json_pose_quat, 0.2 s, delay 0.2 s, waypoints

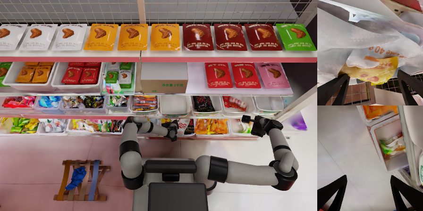R 301 -535 540, 11 -4 -99, 91 -39 12, 69. L 409 -5 320, 49 31 -81, -34 93 14, 78. Camera -106 33 1592, 47 2 -88, 2 -100 -1
{"right": {"position": [0.301, -0.535, 0.540], "rotation": [0.047, 0.833, 0.550, 0.037], "gripper": 0.069}, "left": {"position": [0.409, -0.005, 0.320], "rotation": [0.281, -0.147, 0.941, 0.121], "gripper": 0.078}}

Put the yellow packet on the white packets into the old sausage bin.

{"right": {"rotation": [0.048, 0.833, 0.550, 0.039], "gripper": 0.070}, "left": {"position": [0.410, -0.006, 0.317], "rotation": [0.275, -0.151, 0.942, 0.119]}}
